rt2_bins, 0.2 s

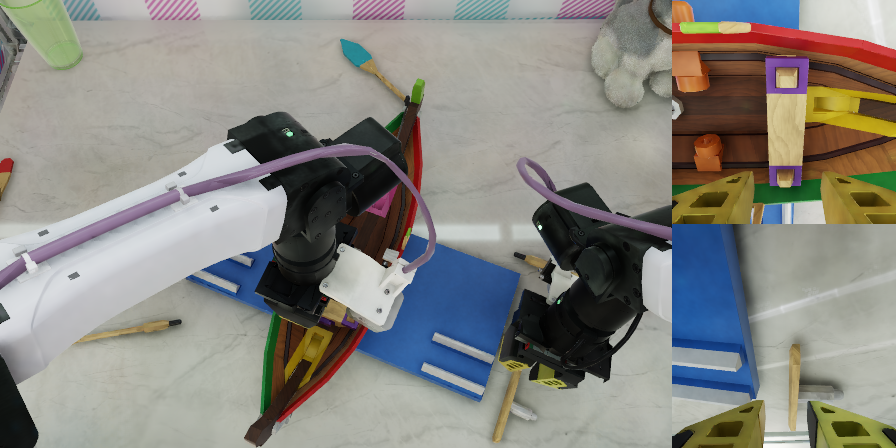R 173 -194 52, -18 24 -95, -39 -91 -15, 21. L 238 46 120, 0 0 -100, -92 39 1, 34. Camera 12 2 714, 46 3 -89, 1 -100 -2

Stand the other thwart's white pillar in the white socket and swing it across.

0 128 128 128 128 129 128 199 128 128 128 128 128 128 161
